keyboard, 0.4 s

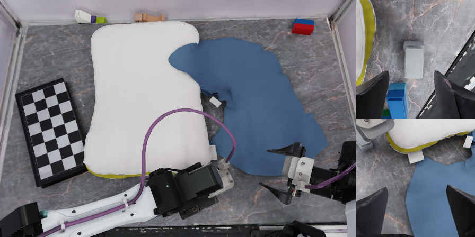R 203 701 125, -86 39 35, 28 -22 93, 77. L 13 809 70, 31 94 14, 40 0 -92, 56. Camera 884, -1 94 34, 100 1 0

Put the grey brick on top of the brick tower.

L> f6 x1
